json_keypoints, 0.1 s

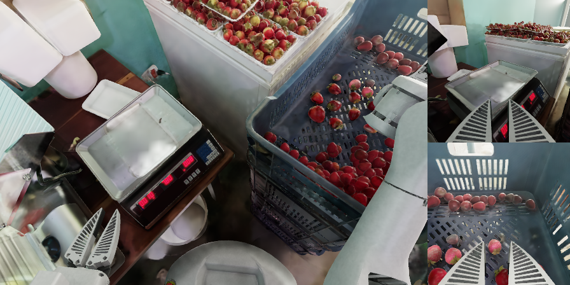R 685 -435 193, 52 -51 -69, -65 -75 7, 39. L 337 265 227, 92 2 -40, 1 -100 -2, 27. Camera 286 -23 767, 40 11 -91, 8 -99 -9
{"right": {"points": [623.1, -374.2, 275.3, 704.2, -413.3, 190.8, 665.9, -457.6, 194.8]}, "left": {"points": [226.7, 263.6, 274.9, 336.8, 242.0, 226.5, 336.5, 288.7, 227.5]}}

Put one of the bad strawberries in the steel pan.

{"right": {"points": [624.9, -370.4, 277.6, 706.4, -407.3, 192.3, 667.8, -452.8, 196.0]}, "left": {"points": [221.2, 263.4, 272.4, 330.7, 240.6, 222.5, 330.7, 288.6, 223.9]}}
